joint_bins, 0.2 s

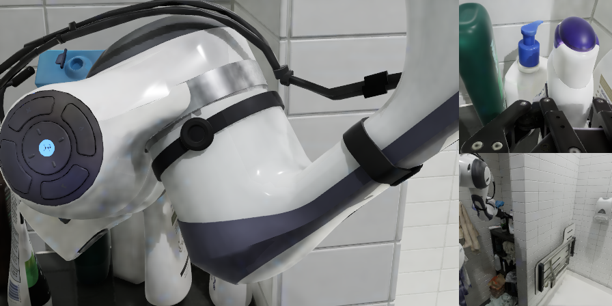R joints 15 33 17 -94 -93 124 -64, 759 244 170, 79 -44 -42, -48 -88 1, 31. Camera 112 444 459, 85 -37 -37, -40 -92 0

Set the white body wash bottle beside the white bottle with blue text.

127 129 128 127 125 130 129 0
